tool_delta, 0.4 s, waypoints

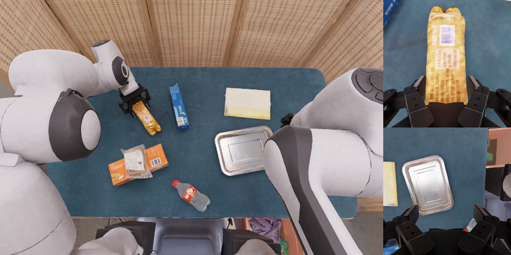R 250 558 147, 2 100 0, -6 0 -100, 85. L -232 850 407, 23 92 -33, -81 -1 -59, 64. Camera 873, 0 93 36, 100 0 0

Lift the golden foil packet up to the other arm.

L500500499501497500480
